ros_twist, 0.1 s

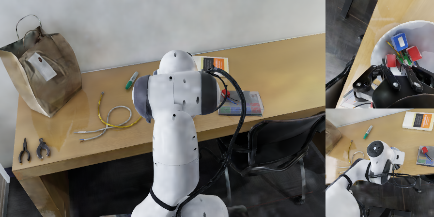R 620 -133 46, 10 -13 -99, 81 58 1, 38. Camera -342 69 1101, 68 -6 -73, -10 -100 -1

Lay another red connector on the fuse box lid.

twist: {linear: {x: 0.000, y: 0.000, z: 0.000}, angular: {x: 0.00, y: 0.00, z: 0.00}}
gripper: {position: 0.038}
